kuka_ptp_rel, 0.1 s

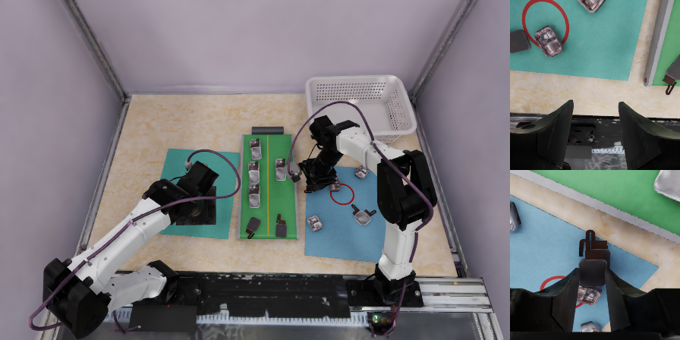R joints 22 113 83 -60 -19 -89, 331 -144 42, -14 32 -94, 93 36 -1, 33. L joints -34 62 51 -61 -13 -34, 175 206 122, 37 0 -93, 1 -100 1, 55. Camera -157 25 954, 51 3 -86, 1 -100 -3

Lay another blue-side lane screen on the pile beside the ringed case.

R: PTP_REL {A1 0.01, A2 0.24, A3 -0.26, A4 0.62, A5 0.02, A6 0.04}
R: GRIP(27.0)
L: GRIP(54.6)
